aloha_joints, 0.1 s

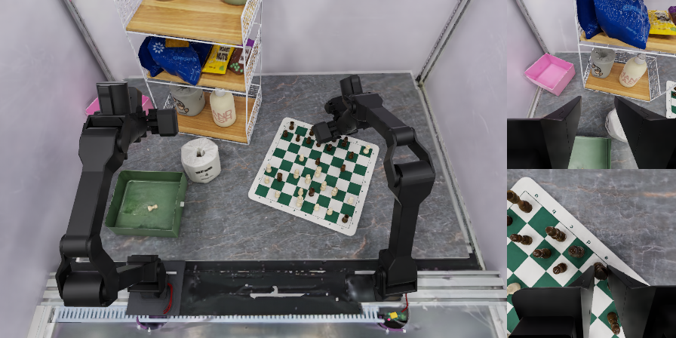R joints 9 122 92 -41 -4 -11, 473 -220 46, 32 12 -94, 35 -94 0, 13. L joints 0 70 74 -44 -1 -1, 353 307 286, 76 2 -64, 3 -100 0, 39. Camera -172 13 946, 49 3 -87, 1 -100 -3
[-0.007, 1.227, 1.296, -0.773, -0.024, -0.021, 0.46, 0.154, 2.121, 1.613, -0.722, -0.065, -0.194, 0.16]

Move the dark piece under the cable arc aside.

[-0.007, 1.227, 1.296, -0.773, -0.024, -0.021, 0.47, 0.155, 2.118, 1.623, -0.734, -0.065, -0.195, 0.10]
